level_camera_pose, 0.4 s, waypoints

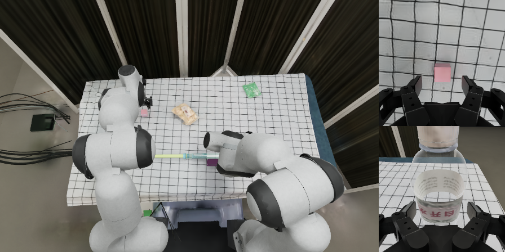R 359 1053 325, 87 50 2, 2 0 -100, 81. L -258 1085 580, 0 100 0, 100 0 5, 62. Camera 1166, 0 92 40, 100 0 0
R590763331587550502502500400081 L436771395500600500600500505062

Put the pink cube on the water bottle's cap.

R571749331587550502502500400081
